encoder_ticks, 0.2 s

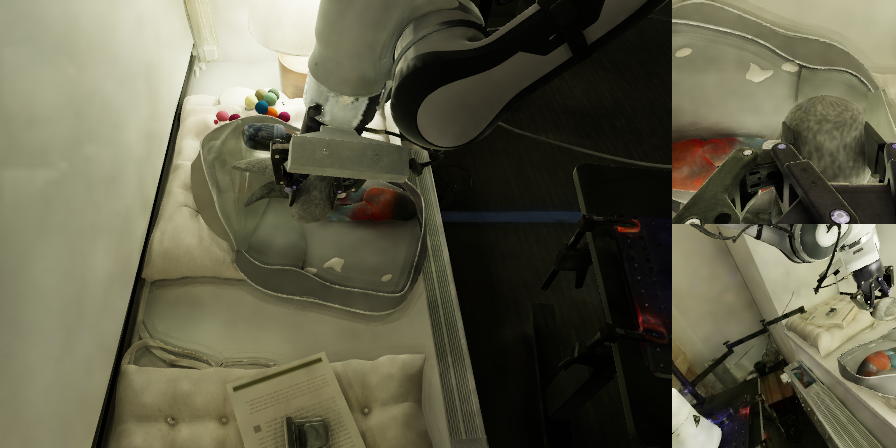R joints -5 20 8 -109 -2 143 81, 681 40 191, 23 5 -97, 95 20 23, 51. Camera 582 513 744, 8 -62 -78, -99 -13 0
1993,2280,2141,810,2027,3671,2972,51

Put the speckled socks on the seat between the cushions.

2006,2335,2161,889,2017,3649,2949,12
